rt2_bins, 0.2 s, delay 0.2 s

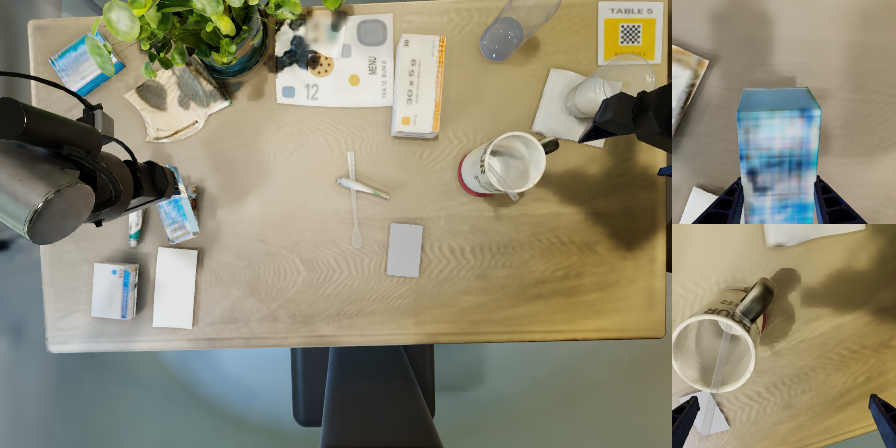R 388 -313 245, 0 0 -100, -40 -91 0, 103. L 361 319 93, 2 -1 -100, 32 -95 1, 41. Camera 333 25 699, -5 2 -100, -3 -100 -2

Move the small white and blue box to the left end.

0 128 128 128 128 128 128 0 126 152 129 129 128 114 165
